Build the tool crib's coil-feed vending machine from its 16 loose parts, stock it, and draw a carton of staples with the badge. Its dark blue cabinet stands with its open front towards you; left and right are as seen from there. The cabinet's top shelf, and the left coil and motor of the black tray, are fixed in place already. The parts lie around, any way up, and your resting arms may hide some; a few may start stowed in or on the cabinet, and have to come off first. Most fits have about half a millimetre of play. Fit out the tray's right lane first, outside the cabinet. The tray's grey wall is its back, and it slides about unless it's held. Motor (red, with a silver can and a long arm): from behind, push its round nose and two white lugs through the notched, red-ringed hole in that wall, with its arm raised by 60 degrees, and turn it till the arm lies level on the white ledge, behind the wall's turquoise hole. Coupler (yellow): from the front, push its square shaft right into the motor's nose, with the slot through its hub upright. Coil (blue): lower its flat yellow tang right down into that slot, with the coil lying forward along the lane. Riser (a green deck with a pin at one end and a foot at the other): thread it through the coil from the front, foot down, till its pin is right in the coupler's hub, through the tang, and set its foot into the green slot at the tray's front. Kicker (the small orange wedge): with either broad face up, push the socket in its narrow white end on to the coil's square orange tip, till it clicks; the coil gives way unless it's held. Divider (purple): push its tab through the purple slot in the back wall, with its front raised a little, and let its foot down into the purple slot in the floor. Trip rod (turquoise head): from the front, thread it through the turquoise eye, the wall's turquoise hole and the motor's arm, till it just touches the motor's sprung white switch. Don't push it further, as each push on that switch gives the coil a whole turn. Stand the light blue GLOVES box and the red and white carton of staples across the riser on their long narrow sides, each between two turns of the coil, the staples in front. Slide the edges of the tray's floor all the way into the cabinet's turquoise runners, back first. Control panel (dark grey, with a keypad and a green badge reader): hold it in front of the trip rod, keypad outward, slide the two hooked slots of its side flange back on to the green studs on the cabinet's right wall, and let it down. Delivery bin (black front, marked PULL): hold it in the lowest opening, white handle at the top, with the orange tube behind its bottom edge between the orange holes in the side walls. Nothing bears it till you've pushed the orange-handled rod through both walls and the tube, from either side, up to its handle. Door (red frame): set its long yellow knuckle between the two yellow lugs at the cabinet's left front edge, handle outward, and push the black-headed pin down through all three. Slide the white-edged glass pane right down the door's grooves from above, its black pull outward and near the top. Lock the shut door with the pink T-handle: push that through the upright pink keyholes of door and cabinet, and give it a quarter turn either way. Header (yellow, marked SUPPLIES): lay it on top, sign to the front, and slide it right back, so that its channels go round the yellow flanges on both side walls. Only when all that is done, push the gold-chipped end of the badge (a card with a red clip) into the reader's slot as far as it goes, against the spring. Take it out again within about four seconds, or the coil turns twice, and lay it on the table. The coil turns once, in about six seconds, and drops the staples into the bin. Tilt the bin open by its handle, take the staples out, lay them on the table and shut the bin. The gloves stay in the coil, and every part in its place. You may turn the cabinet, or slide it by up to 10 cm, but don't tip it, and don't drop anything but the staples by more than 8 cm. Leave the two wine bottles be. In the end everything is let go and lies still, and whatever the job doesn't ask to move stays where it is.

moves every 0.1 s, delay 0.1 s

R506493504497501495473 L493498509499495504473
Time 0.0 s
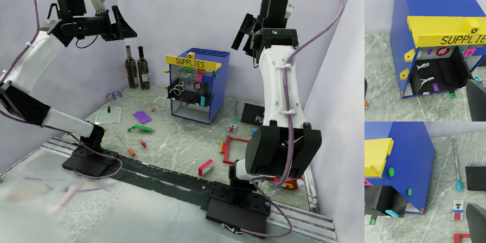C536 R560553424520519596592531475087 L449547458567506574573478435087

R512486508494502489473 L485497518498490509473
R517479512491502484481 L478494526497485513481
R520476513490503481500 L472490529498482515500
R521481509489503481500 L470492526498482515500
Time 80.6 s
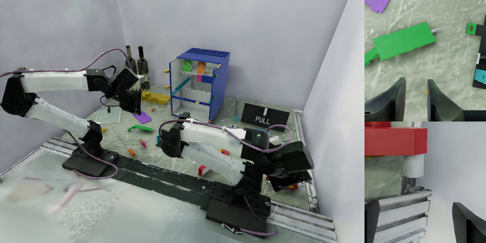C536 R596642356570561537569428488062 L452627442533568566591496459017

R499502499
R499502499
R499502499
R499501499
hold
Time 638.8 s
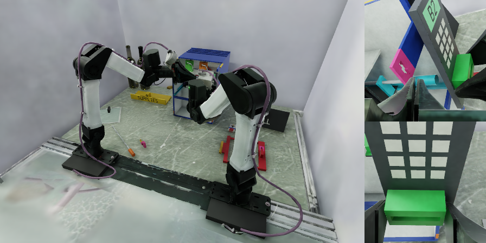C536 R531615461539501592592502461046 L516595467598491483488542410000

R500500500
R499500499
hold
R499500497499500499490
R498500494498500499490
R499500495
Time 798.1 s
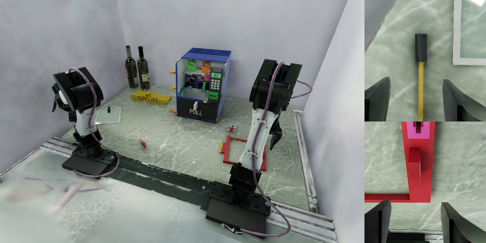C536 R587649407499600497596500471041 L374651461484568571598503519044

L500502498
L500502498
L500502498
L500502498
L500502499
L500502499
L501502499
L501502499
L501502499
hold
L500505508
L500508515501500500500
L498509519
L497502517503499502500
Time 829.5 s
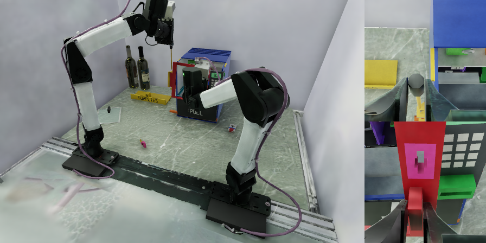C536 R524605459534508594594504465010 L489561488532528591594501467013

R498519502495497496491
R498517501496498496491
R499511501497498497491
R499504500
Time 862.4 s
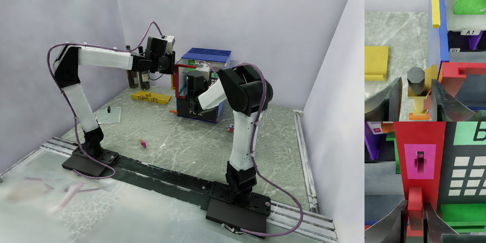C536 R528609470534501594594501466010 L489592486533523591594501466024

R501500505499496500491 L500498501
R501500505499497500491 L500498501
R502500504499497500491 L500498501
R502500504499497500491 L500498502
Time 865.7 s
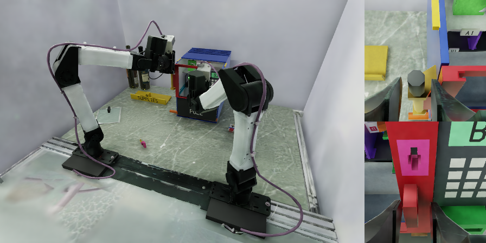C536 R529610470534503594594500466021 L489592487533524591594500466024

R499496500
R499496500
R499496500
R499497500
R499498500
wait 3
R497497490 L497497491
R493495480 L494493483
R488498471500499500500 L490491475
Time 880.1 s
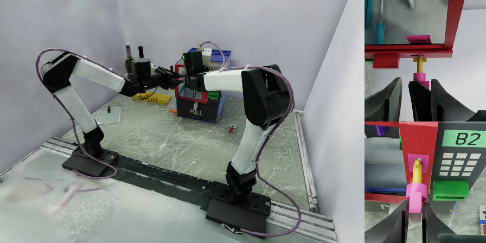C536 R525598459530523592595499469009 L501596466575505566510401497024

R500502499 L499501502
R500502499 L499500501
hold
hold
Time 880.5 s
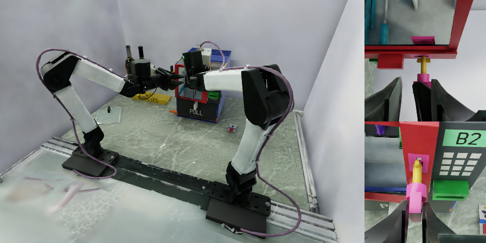C536 R525598459530524592595498470009 L500597467575505566510401497024

hold
R501501500501500502493
R501503501502500504493
R501503501502500504493
R501502500502501504493
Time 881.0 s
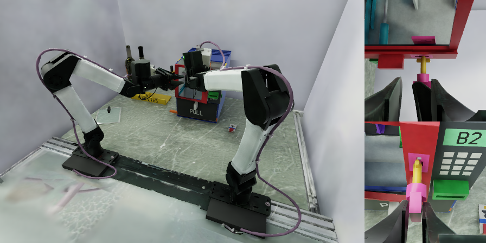C536 R525599459530525592595498470009 L500597467575505566510401497024

R500502500502501503493
R500502500502501503493
R500502500501501503493
R501503499
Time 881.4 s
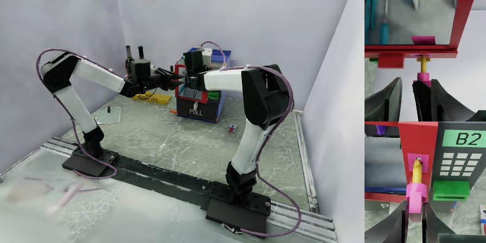C536 R525598460529524592595499470009 L500597467575505566510401497024

R501503499
R501503499
hold
hold
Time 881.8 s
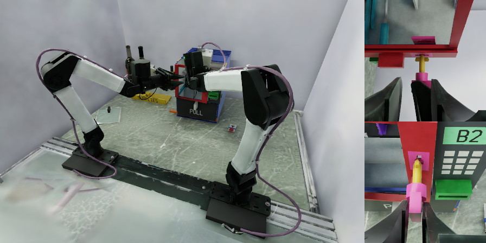C536 R525599460530524592595502469009 L500597467575505566510401497024

hold
R502500501
R502500502
R503500504
R502500505
R502500506
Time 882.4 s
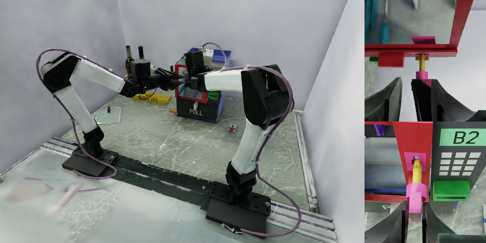C536 R526599460530525592595502469009 L500597467575505566510401497024

R502499508
R503499510
R504499511
R505498512
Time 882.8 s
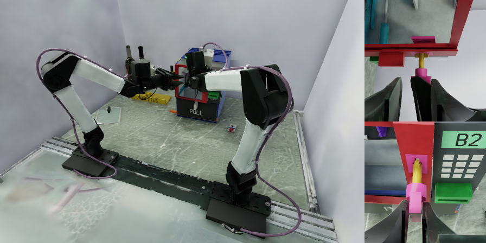C536 R526599461529525593595503470009 L500597467575505566510401497024

R505499513
R505499513499500497493
R500500500500500500493
R500500500
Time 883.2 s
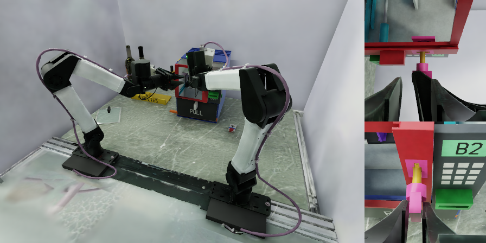C536 R527599463529524593595503470009 L500597467575505566510401497024

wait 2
R501500501
R502500504499500499493
R502500506
R503500508
R503500510499500498493
R504500512
R504499514
R505499515499501497493
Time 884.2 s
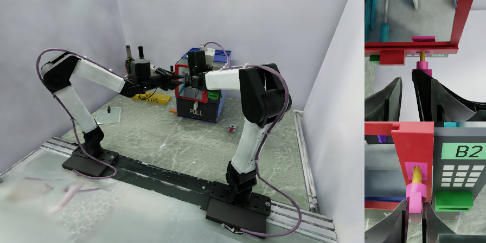C536 R527599464528524593595503470009 L500597467575505566510401497024

R505499515499501497493
R505500515499501497493
R504500513499500497493
R503500511
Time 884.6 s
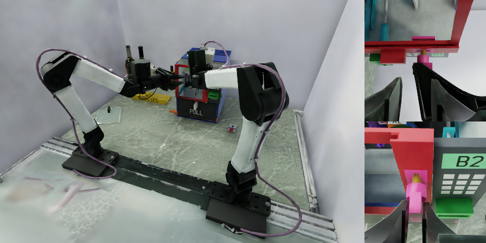C536 R528599466529524593595503469009 L500597467575505566510401497024

R503500507498500497493
R502500506498500497493
R502500506498500497493
R502500505498500497493
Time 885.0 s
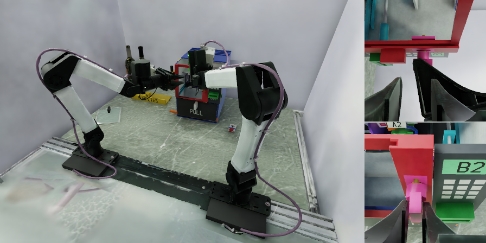C536 R528599467529523593595503469009 L500597467575505566510401497024

R502500504498500498493
hold
hold
hold
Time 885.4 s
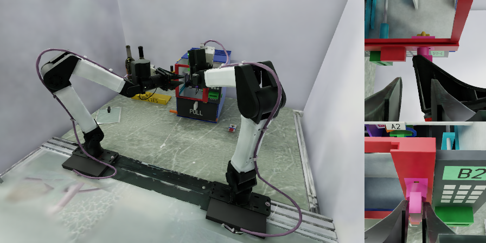C536 R528599468530524592595501469009 L500597467575505566510401497024

hold
hold
R501500500503500508493
R501500500506500515493
R501500500508501523493
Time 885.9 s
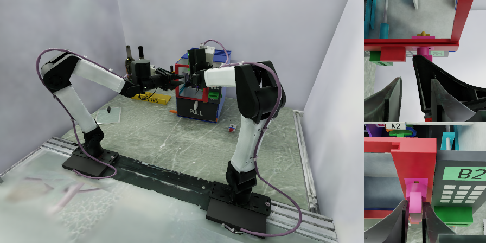C536 R528599468529525592595501469009 L500597467575505566510401497024

R502501500510501528493
R502501500512501531493
R502502500513501532493
R502502500513501532493
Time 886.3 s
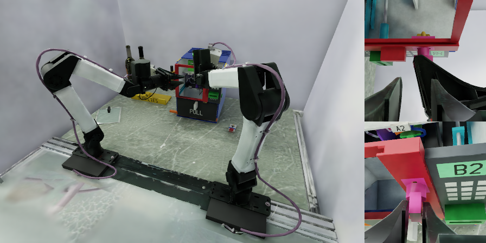C536 R528599468524525594593523471009 L500597467575505566510401497024

R502502500512501532493
R503502500512502531493
R503502499512502531493
R503503499512502531493
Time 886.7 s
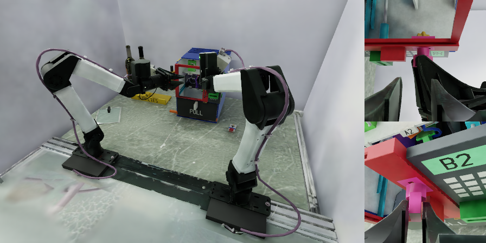C536 R529599468517521596583550474009 L500597467575505566510401497024

R503503499511502532493
R503503499511502532493
R503504499511502532493
R503504499511502531493
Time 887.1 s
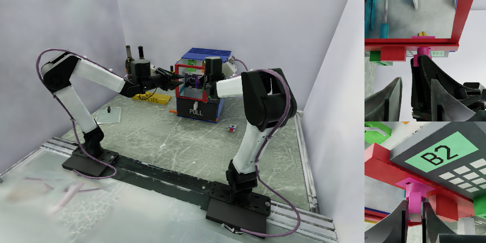C536 R529599468512516598565573480009 L500597467575505566510401497024

R503504499510502531493
R504505499510502531493
R504505499510502531493
R503506499510502531493
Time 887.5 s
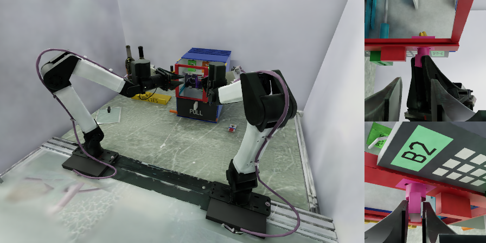C536 R529599468509510599543589487009 L500597467575506566510401497024

R504506499510502531493
R504506499510502531493
R504506499510502531493
R504506499507502523493
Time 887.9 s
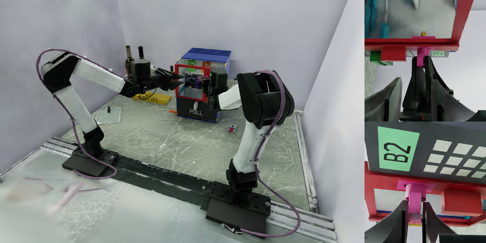C536 R529599468508503600517598496009 L500597467575506566510401497024

R504506499504502515493
R504506499501501509493
R504506499500501505493
R504506499500501504493
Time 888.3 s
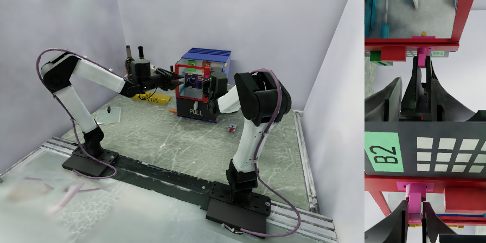C536 R529599468508499600503600500009 L500597467575506566510401497024

R504506499500502503493
R504506499500502503493
R504506499500502502493
R502504499500501501514
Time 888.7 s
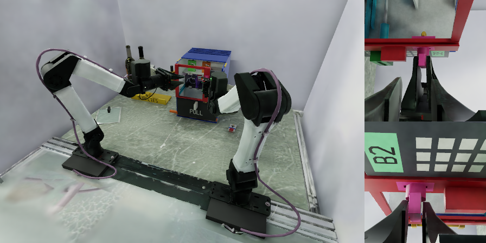C536 R529599468507499600503600501009 L500597467575506566510401497024

R501502499500500500510
R501502499500500500509
R501499498
R501499498
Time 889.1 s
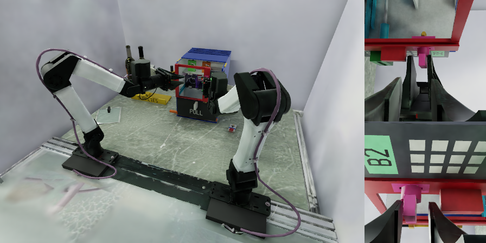C536 R529600468507500600503600500019 L500597467575506566510401497024

R500499498
R501499498
R501499498
R501499498
R501499498
R500498492 L487506505497501505520
R500497486 L474513509495503509520
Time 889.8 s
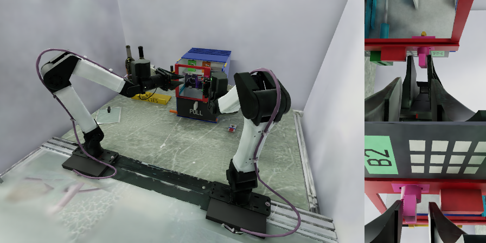C536 R529600468507500600503600500019 L500597467575506566510401498026

R499496480 L462518513493504513515
R499496480 L471514508495504511500
R498495477 L474520502494507514500
R497497476 L474526501493508516500
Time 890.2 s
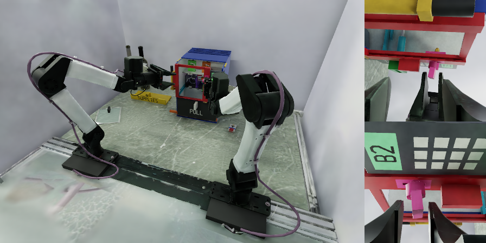C536 R530599466508500600503600500019 L490599472573515566517402503044

R495500473 L466526505492508518500
R493500477 L473515505495506513500
R492499483 L475511503495508512500
R493502489 L475508503496510512500
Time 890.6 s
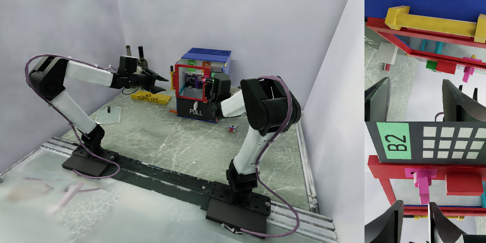C536 R531598461509499600502600501019 L480609475571533562532406513044

R494504491 L466509508495509514500
R494504491 L474504507497508511500
R494503491 L476508504496509512500
R494502492 L475513503494510513500
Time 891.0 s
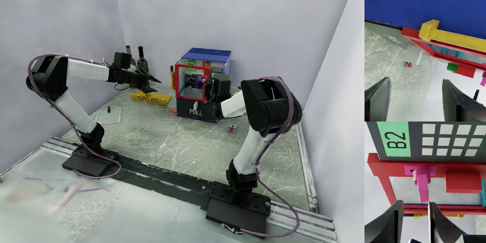C536 R531599460509500600503600500019 L470611478569544557542411517044

R497497495 L466518509493509515500
R499496497 L473513507495508512500
R500498499 L474514504495509512500
L473514503494510513500
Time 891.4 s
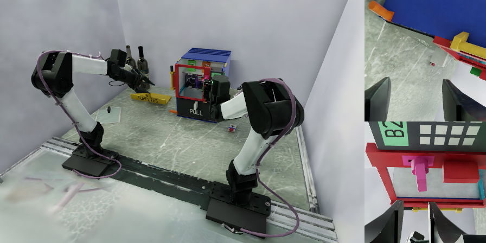C536 R529599458508500600503600500019 L460616481565556552553418521044

L465516509493510514500
L472512507495508511500
L473514503494509512500
L471514502493510512500
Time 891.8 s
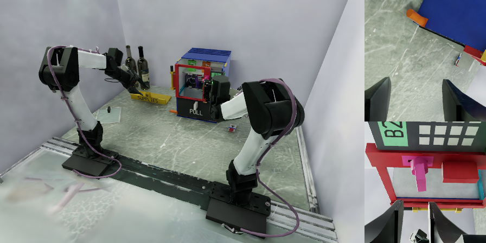C536 R529599458508500600503600500019 L451621484560567545564427524044

L463514509492509514500
L471511507494507510500
L471514503493508511500
L469516502493508513500
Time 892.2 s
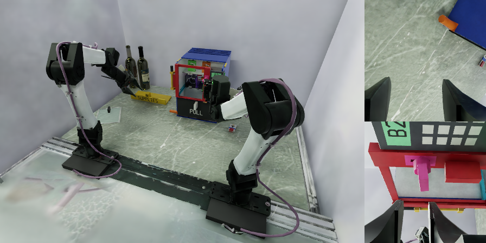C536 R529598458508499600502600501019 L442625487554576537572436526044

L460517510492508515500
L467514508494506513500
L466515505493506513500
L465515504493507514500
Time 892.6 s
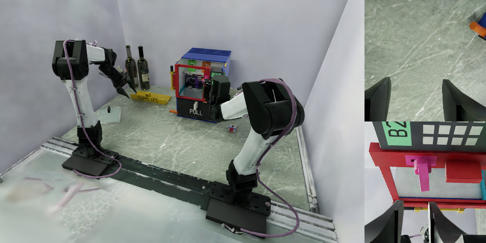C536 R529598458508499600502600501019 L433630491546583530580446526044

L457517509492507516500
L465514507493505513500
L465516504492506513500
L464515504491506514500
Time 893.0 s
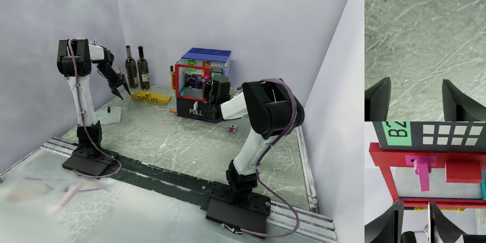C536 R529598458508499600502600501019 L423634494537590523587458526044

L457517509490507515500
L465514506492505512500
L463516502491505513500
L462515501490506514500
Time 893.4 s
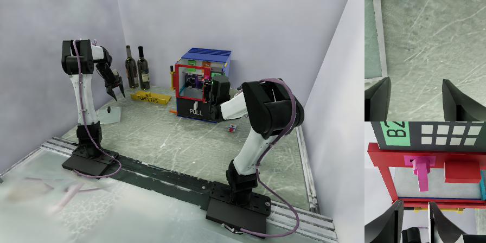C536 R529599458508499600502600501019 L414639498526595516592470525044

L459515507490506515500
L464514505491505512500
L468513500491505511500
L472509498492504510500
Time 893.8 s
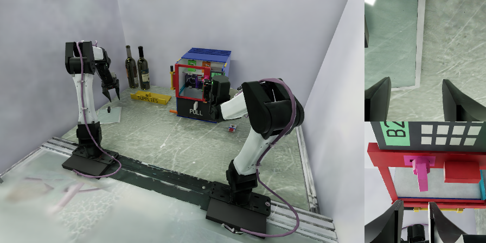C536 R529599458508499600502600501019 L404644501515598510596483523044

L474506500493504509500
L476507500493503508500
L479507498493503507500
L482506497493503506500
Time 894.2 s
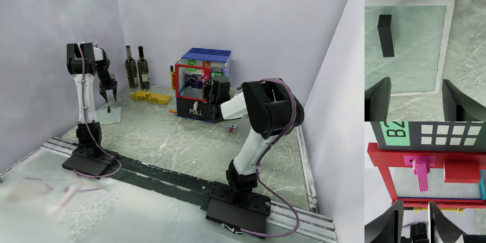C536 R529599458508499600502600501019 L398646503508599506597491521044

L484505497494503505500
L485504497494502504500
L485504497494502504500
L485504498494502504500
